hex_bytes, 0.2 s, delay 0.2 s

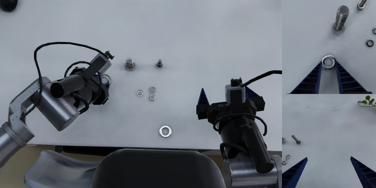R 218 1019 205, -10 58 81, 99 -1 14, 103. L -112 1125 250, 37 84 40, 74 0 -68, 34. Camera 1137, 0 98 18, 100 0 0

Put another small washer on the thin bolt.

80080080080080080000082F8037BA802808800C04
